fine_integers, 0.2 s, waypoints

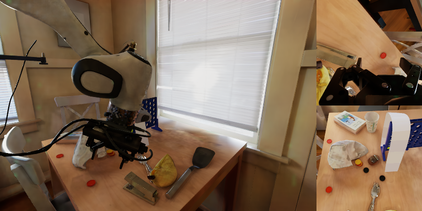R 373 -78 143, -15 34 -93, -63 69 35, 88. Camera 174 -503 434, 70 68 -23, 70 -71 0
37345,-7849,14264,10744,-28693,-5828,8760

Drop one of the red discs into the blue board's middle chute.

36760,-5091,10794,13695,-28633,-7706,8760
